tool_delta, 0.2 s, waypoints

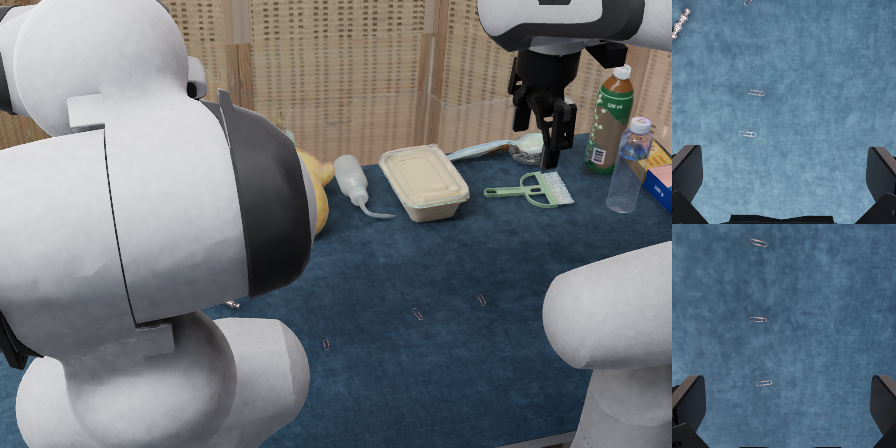R 262 604 970, 1 100 5, 23 4 -97, 85. L -226 619 842, 3 100 -1, 23 -1 -97, 85. Camera 930, 0 60 80, 100 0 0

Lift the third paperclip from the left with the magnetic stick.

L502497502500500494460
